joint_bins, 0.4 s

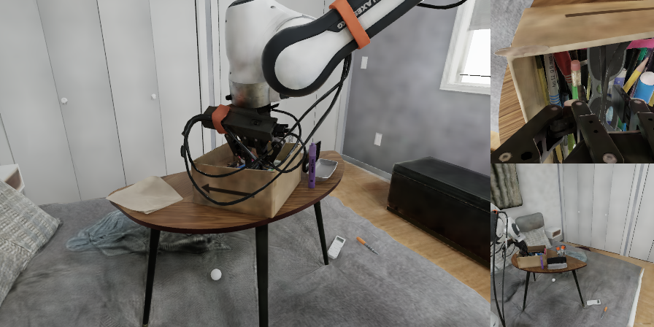R joints 5 15 27 -111 -27 126 106, 570 265 80, 23 -18 -96, 85 52 10, 32. Camera 32 614 304, 82 -49 -31, -52 -85 -3

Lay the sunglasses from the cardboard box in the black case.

128 127 128 127 128 129 128 0
